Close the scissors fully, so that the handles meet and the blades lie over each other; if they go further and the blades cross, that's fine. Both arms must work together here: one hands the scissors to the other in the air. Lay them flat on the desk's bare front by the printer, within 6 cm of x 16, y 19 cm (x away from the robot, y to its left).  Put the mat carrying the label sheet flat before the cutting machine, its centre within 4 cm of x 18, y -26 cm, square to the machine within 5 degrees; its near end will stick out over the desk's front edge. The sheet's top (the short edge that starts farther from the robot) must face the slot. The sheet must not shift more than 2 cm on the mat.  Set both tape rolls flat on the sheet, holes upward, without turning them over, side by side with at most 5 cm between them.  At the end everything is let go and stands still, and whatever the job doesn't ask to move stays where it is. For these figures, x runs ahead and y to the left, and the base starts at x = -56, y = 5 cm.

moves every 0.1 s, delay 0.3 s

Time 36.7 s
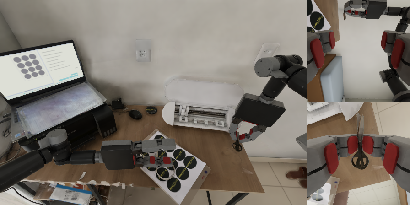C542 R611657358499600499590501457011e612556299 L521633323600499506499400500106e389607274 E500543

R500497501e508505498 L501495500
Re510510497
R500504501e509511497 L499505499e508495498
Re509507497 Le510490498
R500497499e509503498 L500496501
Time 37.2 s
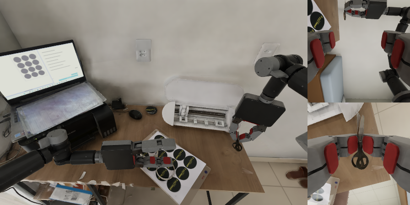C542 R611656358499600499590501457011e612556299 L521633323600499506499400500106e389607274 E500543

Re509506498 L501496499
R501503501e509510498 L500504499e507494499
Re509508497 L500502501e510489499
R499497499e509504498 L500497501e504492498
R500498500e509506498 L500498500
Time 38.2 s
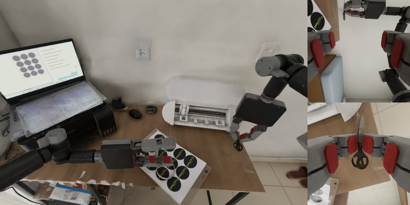C542 R612656358499600499590500457011e612556299 L520633324600499506499400500106e389607274 E500543

Re508508498
R501504501e508510498 L500504499e508494499
Re508506498 Le510489499
R500496499e509503498 L500496501e504491498
R500498500e509506498 L500497500
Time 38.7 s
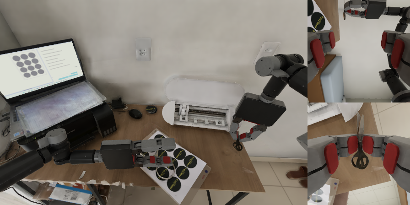C542 R611655358499600499590501457011e612556299 L521632324600499505499400500106e389607274 E500543

R500501500e509509498
R500504502e508509498 L501504498e508494499
Re508506498 Le510489499
R499496498e510506498 L500496501
R500497500e511509498 L500497500e494500499
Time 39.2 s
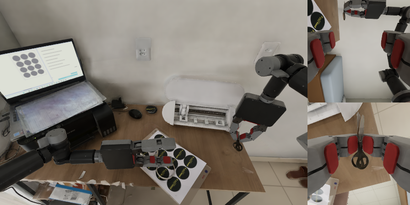C542 R612656358499600499590500457011e612556299 L521633324600499506499400500106e389607274 E500543

R501503502e509510498 L500503499e501497500
Re509507498
Re510508498
Re510509498 Le503495498
Re510507498 Le504493498
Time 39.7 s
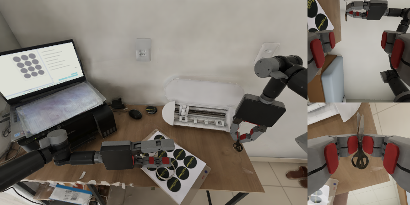C542 R612657358499600499590501457011e612557299 L521634324600499506499400500106e389607274 E500543

R500497499e510505498 L500497501
Re510507498
R500502501e510510498 L500502499e504496499
Re510508498 Le505493498
R500498499e510506498 L500498501
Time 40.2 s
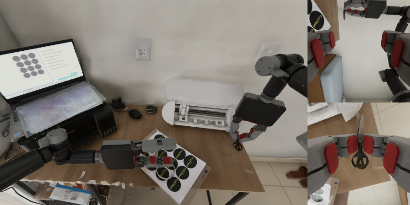C542 R611655358499600499590501457011e612556299 L521632323600499505499400500106e389607274 E500543

Re511508498
R500502501e510509498 L500503499e504495499
Re510507498 Le505492499
R499498499e510505498 L500497500
Re510507498
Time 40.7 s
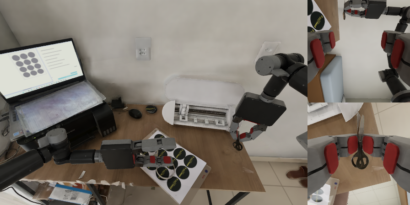C542 R612655358499600499590501457011e612555299 L521633324600499506499400500106e389607275 E500543

R501502501e510510498 L499503500e505496498
Re510508498 Le505494498
R500498499e510506498 L500498501
Re511509498
R499502501e510510498 L500502499e505496498
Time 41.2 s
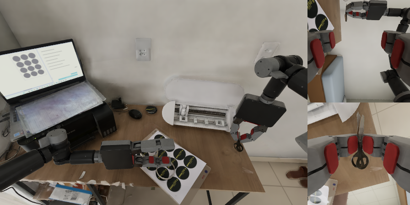C542 R613657358500600499590500457011e612557299 L520634325600500506500400500106e389607275 E500543

Re510508498 Le505493498
R500498499e510505498 L500498501
Re510507498
R501502501e510509498 L500502499e505496498
Re509507498 Le505493498
